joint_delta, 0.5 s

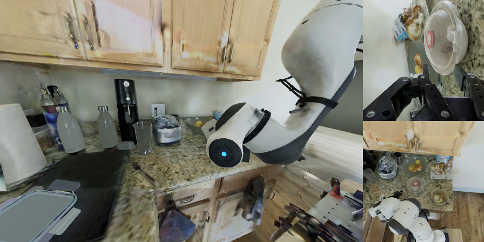R joints 31 24 27 -126 -78 91 60, 457 262 149, 68 -66 -31, -23 21 -95, 41. Camera 83 654 392, 87 -38 -31, -38 -92 4

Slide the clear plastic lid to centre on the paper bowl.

done
